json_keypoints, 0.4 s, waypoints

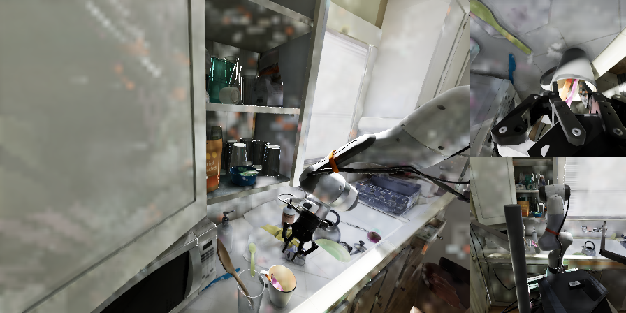R 470 -17 322, 17 57 -81, -98 4 -18, 36. Camera 298 494 827, 65 -71 -27, -73 -69 4
{"arm": {"points": [450.1, -84.6, 418.4, 497.8, -17.7, 326.5, 442.7, -15.6, 316.5]}}

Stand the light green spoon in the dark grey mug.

{"arm": {"points": [500.7, -37.0, 420.3, 538.6, -11.2, 305.9, 487.5, -33.7, 297.7]}}
